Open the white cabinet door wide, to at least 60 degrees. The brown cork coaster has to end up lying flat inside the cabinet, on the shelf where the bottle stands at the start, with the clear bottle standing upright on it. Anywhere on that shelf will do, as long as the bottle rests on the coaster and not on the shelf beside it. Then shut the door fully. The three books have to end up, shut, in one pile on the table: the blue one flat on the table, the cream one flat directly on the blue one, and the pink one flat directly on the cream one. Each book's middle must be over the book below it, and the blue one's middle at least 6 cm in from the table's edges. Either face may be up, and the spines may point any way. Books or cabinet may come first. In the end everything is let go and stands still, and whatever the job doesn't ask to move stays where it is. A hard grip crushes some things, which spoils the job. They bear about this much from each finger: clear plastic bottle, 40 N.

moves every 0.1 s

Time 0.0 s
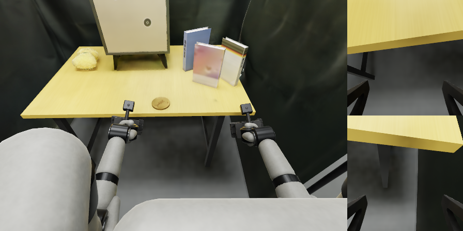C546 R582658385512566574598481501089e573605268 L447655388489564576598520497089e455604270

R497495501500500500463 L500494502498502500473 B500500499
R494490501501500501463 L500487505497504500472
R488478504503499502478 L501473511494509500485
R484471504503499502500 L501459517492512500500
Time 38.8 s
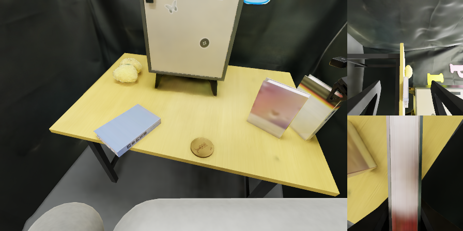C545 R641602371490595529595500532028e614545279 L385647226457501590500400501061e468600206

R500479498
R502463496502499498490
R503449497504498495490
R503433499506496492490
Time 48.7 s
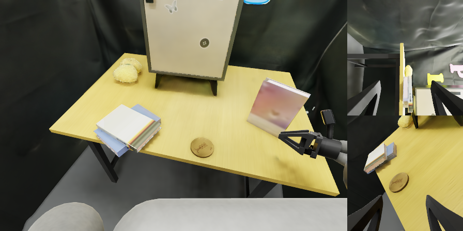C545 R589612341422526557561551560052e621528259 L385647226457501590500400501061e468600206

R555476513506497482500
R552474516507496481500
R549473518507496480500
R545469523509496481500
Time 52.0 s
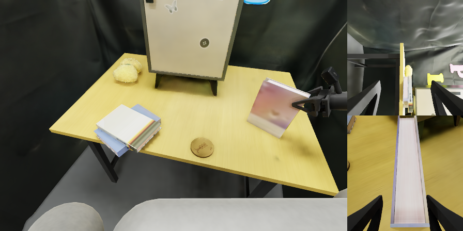C545 R609604372436551558568501574052e621539264 L385647226457501590500400501061e468600206

R500496503
R500495504
R499495503
R499496503
R500498501
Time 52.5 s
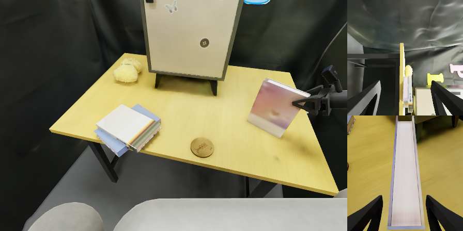C545 R609603372437551558568501573052e621539265 L385647226457501590500400501061e468600206

hold
hold
R500499500500500500460
R500500500500500500460
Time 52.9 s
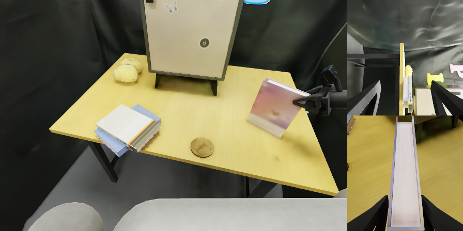C545 R609602373437551559568500573038e621539265 L385647226457501590500400501061e468600206

R500500500500500500463
R500501499500500500474
R500501499500500500475
R500501500500500500475
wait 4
R500497500
R500495500
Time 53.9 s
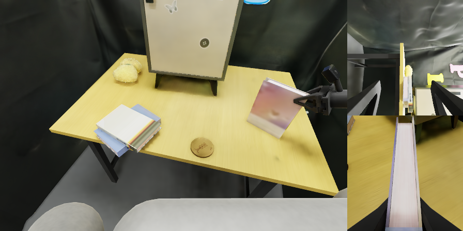C545 R610602373437551559568500573027e621539264 L385647226457501590500400501061e468600206

R500488499
R499482499
R492476500501502505490
R485473499502503509490
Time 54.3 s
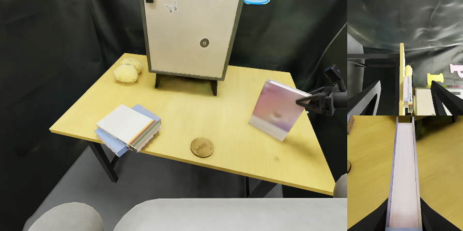C545 R610601370438553558570503571027e623542259 L385647226457501590500400501061e468600206

R471471499504505515490
R465472499505508519490
R457486493501508521490
R453495490499509524490
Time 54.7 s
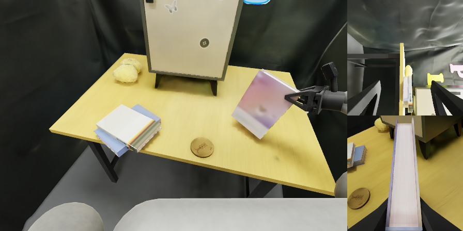C545 R593595367433536565574523563027e620563248 L385647226457501590500400501061e468600206

R450497489499508526490
R450492492500507526490
R449492493498506526490
R448493494497505526490
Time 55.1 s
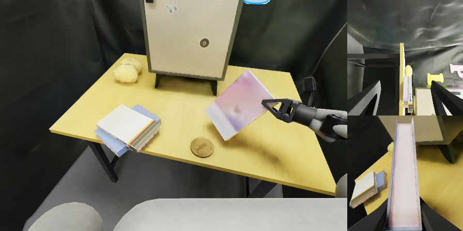C545 R575597363432518571569548554027e615576242 L385647226457501590500400501061e468600206

R448494495497503525490
R449491498497502525490
R449490501497501525490
R448491503496501524490
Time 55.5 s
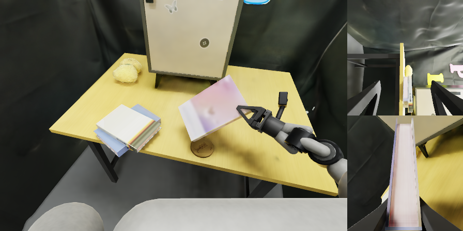C545 R554602360432504573551574544027e607587241 L385647226457501590500400501061e468600206

R448495505494500523490
R447497507493498522490
R448500511491498521490
R448502512490498519490
